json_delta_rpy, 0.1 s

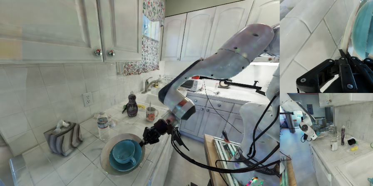R 514 197 67, 54 60 -60, 40 44 80, 4. Camera 368 539 489, 41 -85 -33, -90 -44 2

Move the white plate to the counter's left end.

{"arm": {"position": {"x": 6.5, "y": 21.2, "z": -4.2}, "rotation": {"roll": -0.2, "pitch": 0.0, "yaw": 2.0}, "grip": 0.00}}
